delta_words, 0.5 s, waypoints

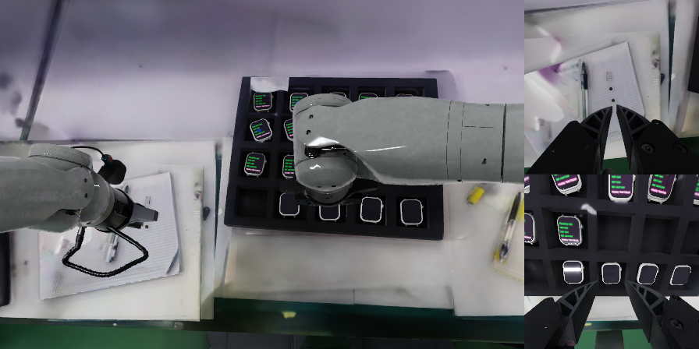R 10 784 154, 3 100 -9, 100 -3 -1, 43. L -340 786 134, 1 100 0, 99 -1 -12, 16. Camera 846, -13 96 26, 99 14 0

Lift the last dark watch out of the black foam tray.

R left 74 up 2 away 7 tipaway 5 cw 1 tipleft 1 close 1 L right 0 tipaway 0 open 1
